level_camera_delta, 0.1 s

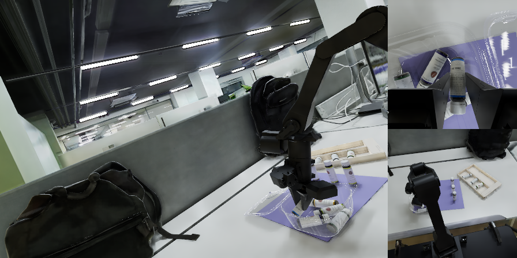R 190 350 590, -28 96 8, -22 -14 97, 20. Camera 398, -2 6 100, 93 38 0

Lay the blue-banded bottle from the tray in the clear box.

R500505500500500500496
